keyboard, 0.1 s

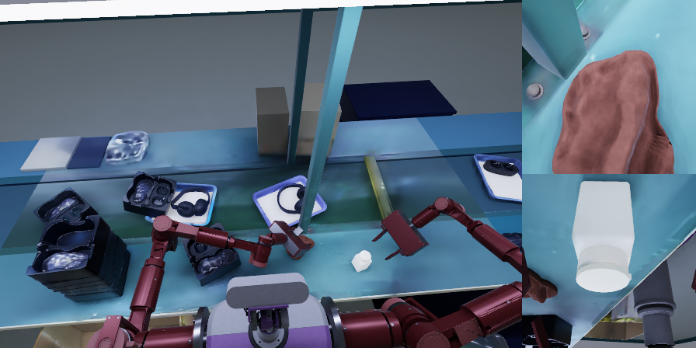R 493 1080 501, -52 84 -18, 35 1 -94, 79. L 163 1117 573, 54 74 41, 60 0 -80, 92. Camera 1215, -1 76 65, 100 1 0

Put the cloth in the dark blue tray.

L> d1 f4 w1
